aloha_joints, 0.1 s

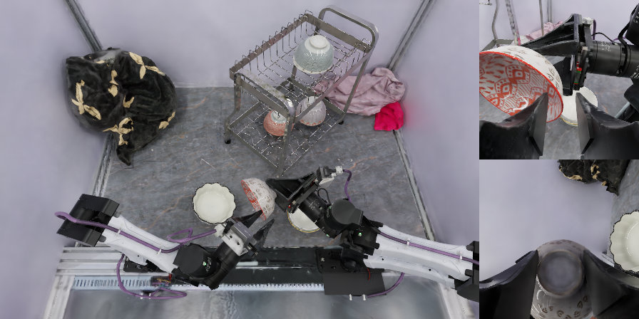R joints 67 32 17 19 25 85, 146 -52 265, 73 68 7, 9 0 -100, 51. L joints -108 73 31 64 -64 19, 53 -29 273, 72 -67 16, -68 -73 4, 31. Camera -170 9 954, 50 3 -87, 1 -100 -3
[-1.891, 1.268, 0.536, 1.125, -1.116, 0.329, 0.35, 1.169, 0.555, 0.290, 0.329, 0.439, 1.489, 0.58]

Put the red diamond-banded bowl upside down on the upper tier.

[-1.917, 1.265, 0.518, 1.158, -1.145, 0.356, 0.36, 1.170, 0.551, 0.287, 0.341, 0.448, 1.497, 0.12]
